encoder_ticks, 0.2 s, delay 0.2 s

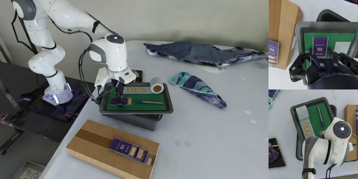R joints 1 2 -13 -121 1 124 -33, 541 -116 132, 0 0 -100, -33 95 0, 68. Camera 805 -671 714, -25 73 -64, 95 32 0
2056,2073,1900,671,2060,3461,1671,68

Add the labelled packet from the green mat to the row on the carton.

2058,2075,1900,671,2062,3463,1672,67
